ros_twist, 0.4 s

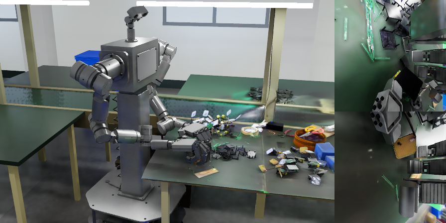R 409 -104 19, 33 16 -93, -86 46 -22, 30, tips -59 -69 134, -70 -116 136, -36 -112 120, -6 -90 64. L 390 -16 31, 15 -19 -97, 96 -22 19, 33, tips -56 86 124, -64 133 124, -34 141 123, -11 105 32. Base. Camera 850 -1634 867, -35 87 -34, 93 37 0

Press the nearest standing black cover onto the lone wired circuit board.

right_twist: {linear: {x: 0.000, y: -0.001, z: 0.000}, angular: {x: 0.00, y: 0.00, z: -0.01}}
right_gripper: {position: 0.029}
right_thumb: {thumb_x: 0.000, thumb_y: 0.000, thumb_z: 0.000}
right_index: {index_x: 0.000, index_y: 0.000, index_z: 0.000}
right_middle: {middle_x: 0.000, middle_y: 0.000, middle_z: 0.000}
right_ring: {ring_x: 0.000, ring_y: 0.000, ring_z: 0.000}
left_twist: {linear: {x: -0.002, y: -0.005, z: -0.003}, angular: {x: -0.01, y: -0.01, z: -0.01}}
left_gripper: {position: 0.032}
left_thumb: {thumb_x: 0.000, thumb_y: 0.000, thumb_z: 0.000}
left_index: {index_x: 0.000, index_y: 0.000, index_z: 0.000}
left_middle: {middle_x: 0.000, middle_y: 0.000, middle_z: 0.000}
left_ring: {ring_x: 0.000, ring_y: 0.000, ring_z: 0.000}
cmd_vel: {linear: {x: 0.000, y: 0.000}, angular: {z: 0.000}}
